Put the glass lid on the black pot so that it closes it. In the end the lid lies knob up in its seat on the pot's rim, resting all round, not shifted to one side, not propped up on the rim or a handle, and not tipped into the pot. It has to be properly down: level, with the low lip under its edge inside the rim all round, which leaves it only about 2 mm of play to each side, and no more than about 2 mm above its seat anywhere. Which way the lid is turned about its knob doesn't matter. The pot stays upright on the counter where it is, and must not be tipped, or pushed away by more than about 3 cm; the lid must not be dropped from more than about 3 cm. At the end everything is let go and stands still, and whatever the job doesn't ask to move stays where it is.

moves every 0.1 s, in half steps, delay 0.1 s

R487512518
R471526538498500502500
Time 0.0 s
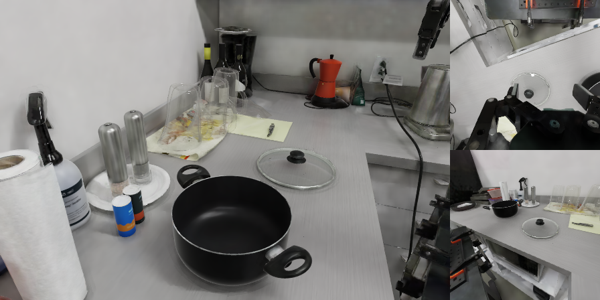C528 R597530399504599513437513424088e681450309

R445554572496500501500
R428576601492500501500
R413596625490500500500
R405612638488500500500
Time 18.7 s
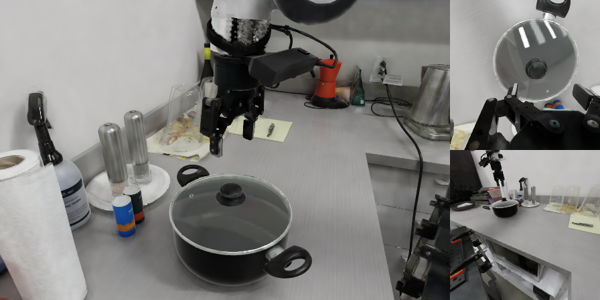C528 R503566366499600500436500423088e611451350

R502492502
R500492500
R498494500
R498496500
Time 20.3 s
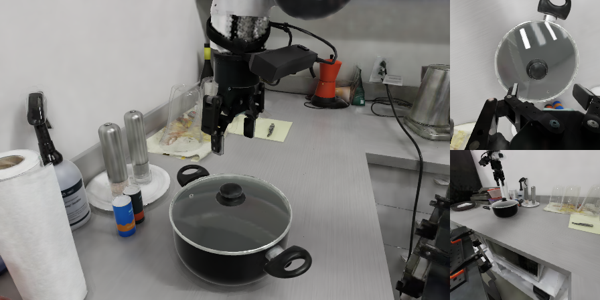C528 R503565366500600499437500423088e611451350

hold
hold
hold
hold
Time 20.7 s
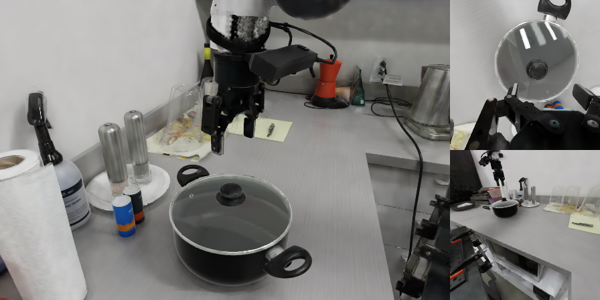C528 R503565366500600499437500423088e611451350

done
